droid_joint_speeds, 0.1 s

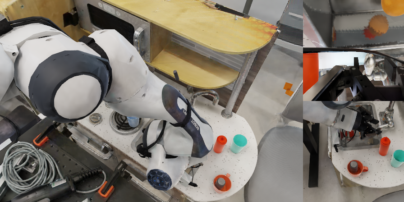R joints -6 66 -17 -99 144 133 -146, 651 -192 31, 79 13 -60, -8 99 10, 46. Camera 189 -356 896, 46 35 -82, 61 -79 0

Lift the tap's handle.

[0.00, 0.00, 0.00, 0.01, 0.00, 0.00, 0.01, 0.47]
